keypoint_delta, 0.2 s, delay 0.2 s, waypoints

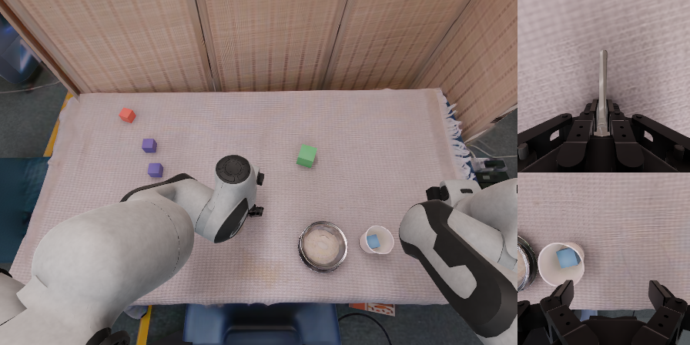R 401 701 126, 3 100 2, 100 -3 -2, 85. L -52 838 226, 0 100 0, 96 0 -27, 10. Camera 858, 0 92 39, 100 0 0

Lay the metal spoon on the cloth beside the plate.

R499501501498499497498501498 L501500501490500502510500496
